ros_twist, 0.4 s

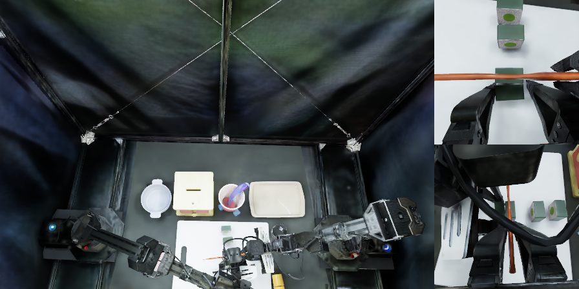R -61 -91 85, -11 74 -67, 99 15 0, 5. L -79 -49 22, 58 11 -81, 20 -98 1, 45. Camera -185 16 1254, 43 0 -90, 3 -100 1

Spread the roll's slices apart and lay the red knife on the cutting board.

right_twist: {linear: {x: -0.005, y: -0.001, z: -0.003}, angular: {x: 0.00, y: 0.00, z: 0.00}}
right_gripper: {position: 0.000}
left_twist: {linear: {x: 0.001, y: -0.001, z: -0.002}, angular: {x: 0.00, y: 0.00, z: -0.01}}
left_gripper: {position: 0.021}
